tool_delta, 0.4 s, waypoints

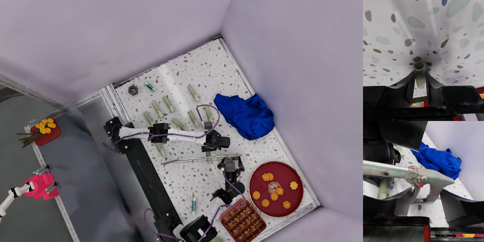R 268 1316 20, 7 21 98, 94 -33 0, 71. L 151 1415 67, 1 100 2, 99 -1 14, 25. Camera 1434, 0 99 16, 100 0 0

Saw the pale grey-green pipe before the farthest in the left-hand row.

R539516495500503498459 L503498482498499499475
